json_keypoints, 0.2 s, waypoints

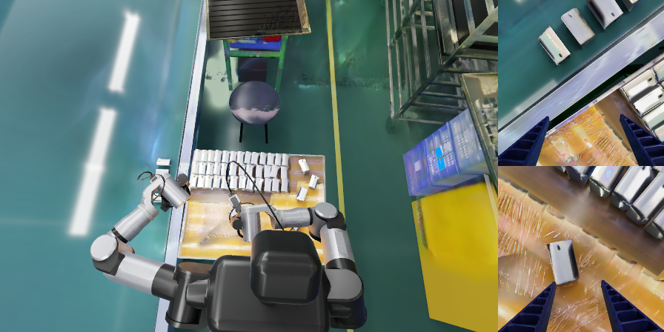R 280 95 77, 29 20 -94, 56 -83 0, 57. L 341 389 129, 17 24 -96, 81 -58 0, 88. Camera 68 48 1319, 34 2 -94, 4 -100 -1
{"right": {"points": [245.1, 71.0, 189.1, 258.3, 126.5, 76.7, 301.8, 62.9, 76.8]}, "left": {"points": [320.5, 360.6, 244.3, 384.6, 357.7, 129.4, 296.6, 420.5, 129.5]}}

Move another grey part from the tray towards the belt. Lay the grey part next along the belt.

{"right": {"points": [244.5, 62.2, 193.1, 259.1, 116.1, 80.0, 299.0, 49.2, 80.1]}, "left": {"points": [319.8, 350.7, 236.3, 378.5, 347.7, 120.4, 298.5, 406.8, 121.0]}}
